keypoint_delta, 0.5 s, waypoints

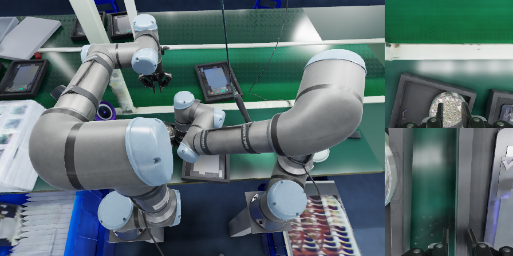R -34 896 429, -2 98 -18, 100 0 -8, 25. L -151 703 629, 0 100 -1, 100 0 6, 25. Camera 936, 0 85 52, 100 0 0

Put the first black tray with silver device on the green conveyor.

R501508500504500499495501499 L500500499495499502504499502
